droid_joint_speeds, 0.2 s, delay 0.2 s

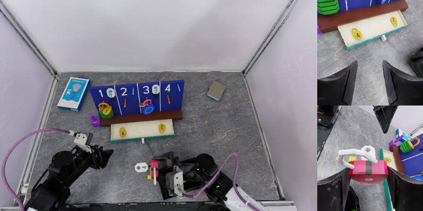R joints 41 58 21 24 -46 -39, 160 -20 174, 3 99 -14, 88 4 48, 66. L joints -20 39 26 -14 10 -14, 239 179 154, 77 -45 -45, -35 -89 30, 48. Camera 56 -23 877, 47 -2 -88, -2 -100 1

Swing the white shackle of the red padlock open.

[0.08, 0.11, 0.55, -0.34, -0.28, 0.31, 0.71, -0.37, 1.58, 0.99, -0.47, -0.88, -0.66, 0.44]
